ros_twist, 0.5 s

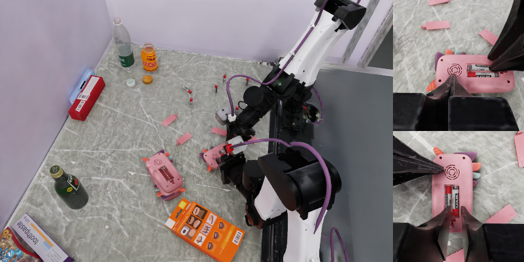R 206 -86 45, 57 50 -65, 67 -75 1, 17. L 231 -23 39, 65 -73 -21, -75 -66 1, 0. Camera 216 461 850, 10 -58 -81, -98 -19 1

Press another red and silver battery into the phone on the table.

right_twist: {linear: {x: 0.005, y: 0.009, z: 0.014}, angular: {x: -0.57, y: 0.65, z: 0.01}}
right_gripper: {position: 0.016}
left_twist: {linear: {x: 0.000, y: 0.000, z: 0.000}, angular: {x: 0.00, y: 0.00, z: 0.00}}
left_gripper: {position: 0.000}
